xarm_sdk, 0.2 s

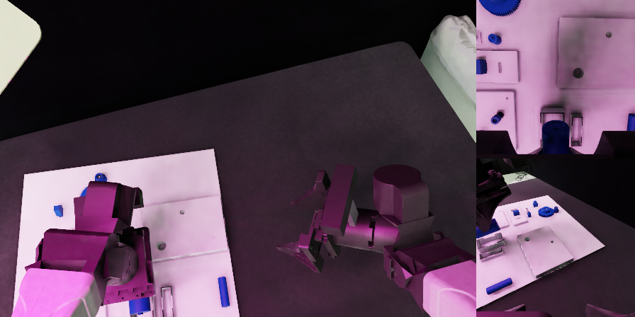R 335 -159 108, 56 72 -42, 79 -61 0, 73. L 315 108 84, 18 -6 -98, -15 -99 3, 29. Camera 158 -2 769, 44 -15 -89, -32 -95 1
right.set_servo_cartesian([335.0, -158.7, 108.0, 179.4, -65.4, 52.9])
right.set_gripper_position(843)
left.set_servo_cartesian([315.1, 108.4, 84.4, 178.2, -11.0, -8.1])
left.set_gripper_position(333)

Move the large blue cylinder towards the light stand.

right.set_servo_cartesian([334.9, -158.8, 108.0, 179.4, -65.4, 52.8])
right.set_gripper_position(850)
left.set_servo_cartesian([312.3, 112.4, 75.1, 178.8, -9.0, -9.2])
left.set_gripper_position(0)
